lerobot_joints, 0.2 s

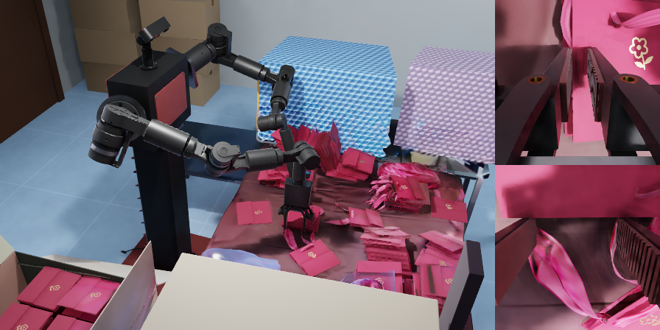R joints -18 84 51 -32 51 88 -57, 551 -89 21, -1 -2 -100, 100 9 -1, 63. L joints 13 74 -9 -77 -57 66 -97, 555 55 37, 35 -15 -92, 9 -98 19, 13. Camera 866 -1473 1280, -28 77 -56, 94 34 0
{"right_j1.pos": -18.3, "right_j2.pos": 84.0, "right_j3.pos": 51.4, "right_j4.pos": -32.2, "right_j5.pos": 50.9, "right_j6.pos": 87.6, "right_j7.pos": -56.7, "right_grip.pos": 73, "left_j1.pos": 12.8, "left_j2.pos": 74.2, "left_j3.pos": -9.1, "left_j4.pos": -76.6, "left_j5.pos": -57.3, "left_j6.pos": 66.0, "left_j7.pos": -96.7, "left_grip.pos": 15}

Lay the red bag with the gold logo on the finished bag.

{"right_j1.pos": -18.8, "right_j2.pos": 84.3, "right_j3.pos": 53.5, "right_j4.pos": -32.3, "right_j5.pos": 49.2, "right_j6.pos": 87.9, "right_j7.pos": -57.5, "right_grip.pos": 74, "left_j1.pos": 12.9, "left_j2.pos": 73.9, "left_j3.pos": -9.1, "left_j4.pos": -76.7, "left_j5.pos": -57.2, "left_j6.pos": 65.9, "left_j7.pos": -96.7, "left_grip.pos": 13}
